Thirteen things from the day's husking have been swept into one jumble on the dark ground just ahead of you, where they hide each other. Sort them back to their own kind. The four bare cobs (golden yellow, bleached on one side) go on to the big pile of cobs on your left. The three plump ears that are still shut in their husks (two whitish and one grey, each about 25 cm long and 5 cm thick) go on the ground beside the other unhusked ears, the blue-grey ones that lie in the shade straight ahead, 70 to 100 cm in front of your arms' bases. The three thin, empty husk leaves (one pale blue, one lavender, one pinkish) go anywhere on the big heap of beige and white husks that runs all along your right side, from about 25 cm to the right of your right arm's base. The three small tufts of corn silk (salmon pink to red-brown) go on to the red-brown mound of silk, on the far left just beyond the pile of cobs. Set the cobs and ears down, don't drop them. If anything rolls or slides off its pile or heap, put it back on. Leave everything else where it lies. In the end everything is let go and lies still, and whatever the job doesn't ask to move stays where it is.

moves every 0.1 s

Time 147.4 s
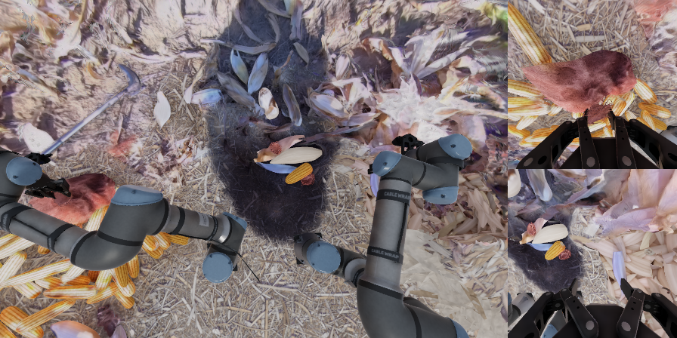C580 R636727288485598491599514491087 L317748263510593464596500527043

L501525501
L500526501
L500526501
L501526501
L501525500
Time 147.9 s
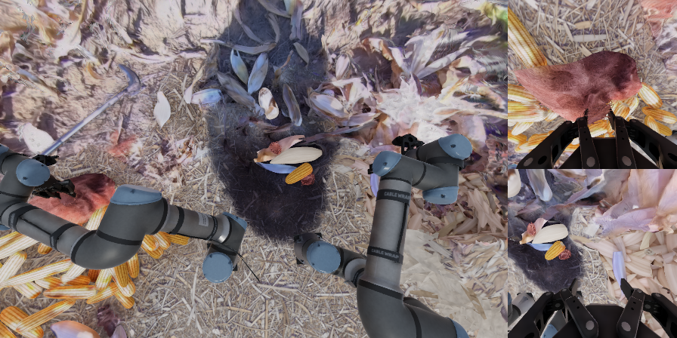C580 R636727288485598491599514491087 L317755263510593464596500527043

L501521500
L501518500
L501514501
L501512501
L501510501
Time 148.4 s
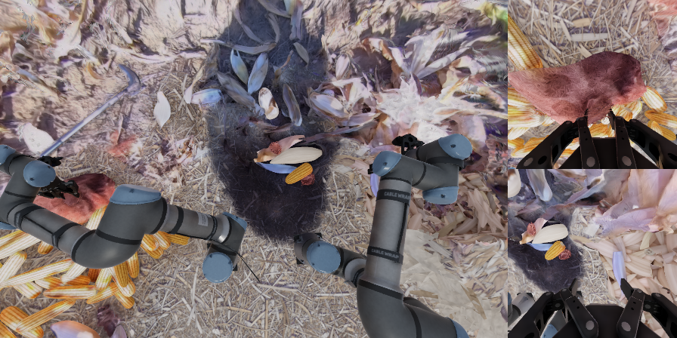C580 R636727288485598491599514491087 L317760263510593464596500527043

L501510501
L501508501500501500522
L501506501500501500522
L500504501500501500522
L501502501500501500522
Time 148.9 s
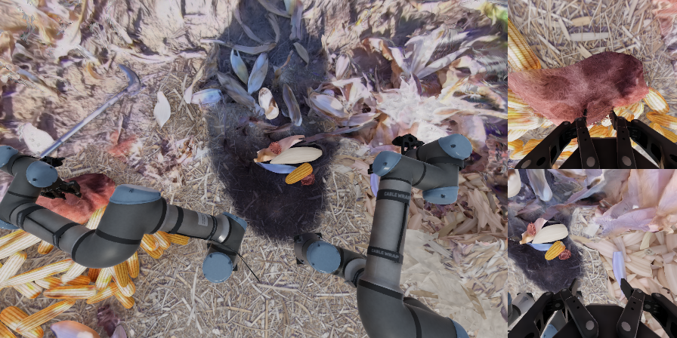C580 R636727288485598491599514491087 L317762263510593464596500527055

L501501501500501500517
hold
hold
hold
hold
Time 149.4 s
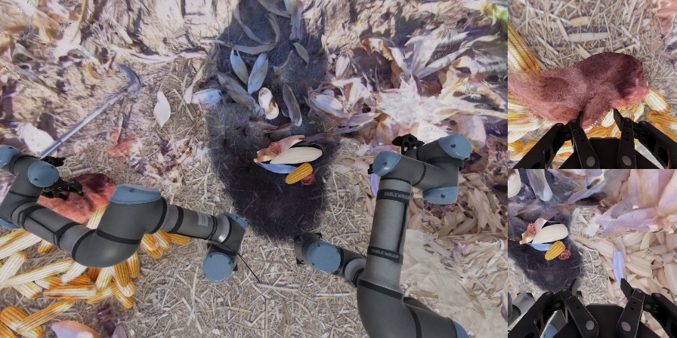C580 R636727288485598491599514491087 L317763263510593463597500526065

hold
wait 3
L499494502
L498489504
L498484506
L497481508
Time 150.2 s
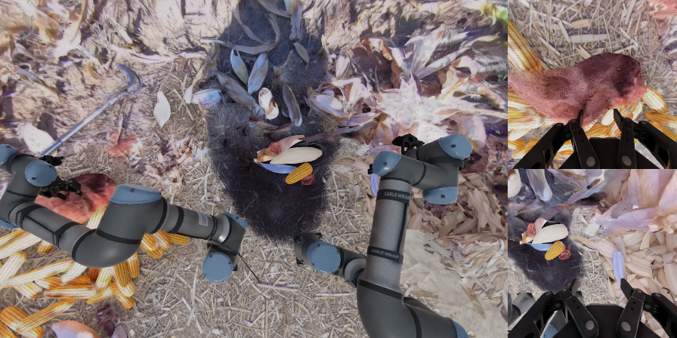C580 R636727288485598491599514491087 L317760264510593463597500526065

L497479509
L497480509
L499480505500499500509
L500480502500499500509
L501479498500499500509
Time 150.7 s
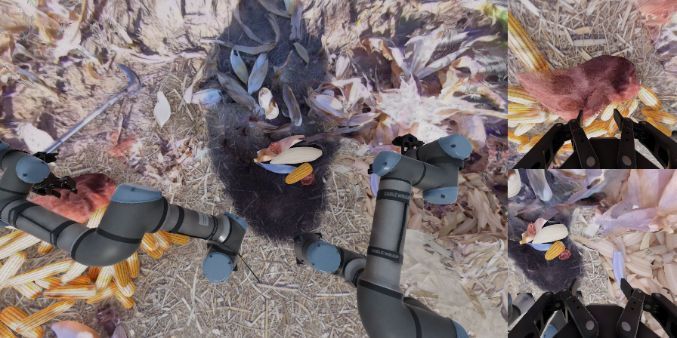C580 R636727288485598491599514491087 L317754266510593463597500526069

L501478496500500500508
L501476494
L501476493
L501476493
L501479493
